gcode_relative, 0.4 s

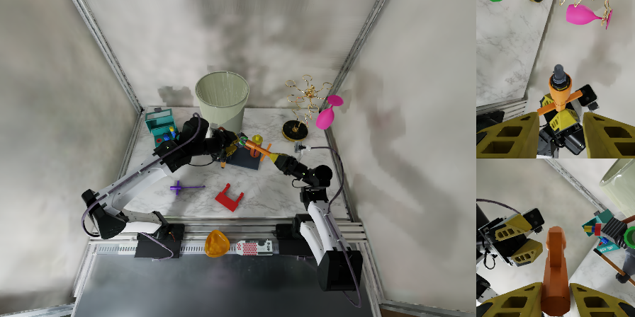R 225 -156 306, 48 87 14, 61 -22 -76, 18. L 252 -20 344, 40 -81 -42, 31 -32 90, 30. Camera -172 -11 952, 51 -2 -86, 0 -100 2

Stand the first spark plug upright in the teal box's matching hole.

T1 G91 G1 X0.0 Y0.0 Z0.0 A0.0 B0.0 C0.0 S0.0
T2 G91 G1 X15.8 Y-9.6 Z-7.6 A0.1 B0.1 C0.0 S29.8
